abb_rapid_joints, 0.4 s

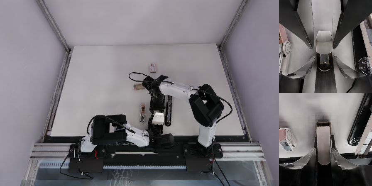R joints 43 107 75 -60 -1 51, 202 -71 58, -4 0 -100, -12 -99 1, 21. L joints -87 120 59 0 -70 -58, 172 -68 21, 95 -11 -30, -11 -99 -1, 26. Camera -167 -6 957, 49 3 -87, 0 -100 -3
T_ROB_R: MoveAbsJ [43.2,107.0,74.9,-59.7,-1.4,50.6], vmax, fine, tool0;
T_ROB_R: g_MoveTo 21.4;
T_ROB_L: MoveAbsJ [-86.7,120.1,58.6,0.5,-69.8,-58.3], vmax, fine, tool0;
T_ROB_L: g_MoveTo 26.4;

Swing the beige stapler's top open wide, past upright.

T_ROB_R: MoveAbsJ [39.4,111.1,81.3,-61.3,-0.9,46.5], vmax, fine, tool0;
T_ROB_R: g_MoveTo 19.1;
T_ROB_L: g_MoveTo 0.0;
